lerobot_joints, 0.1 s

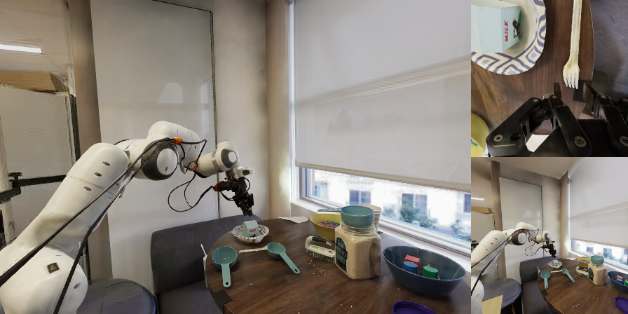R joints 30 36 4 -73 -22 112 32, 667 353 65, 25 -19 -95, -14 96 -23, 35. Camera 172 -563 407, 43 90 -8, 90 -43 -2
{"j1.pos": 30.3, "j2.pos": 35.5, "j3.pos": 4.0, "j4.pos": -73.3, "j5.pos": -21.6, "j6.pos": 112.3, "j7.pos": 32.3, "grip.pos": 40}

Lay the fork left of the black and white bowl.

{"j1.pos": 30.4, "j2.pos": 28.7, "j3.pos": 5.5, "j4.pos": -76.2, "j5.pos": -20.9, "j6.pos": 108.0, "j7.pos": 31.9, "grip.pos": 39}
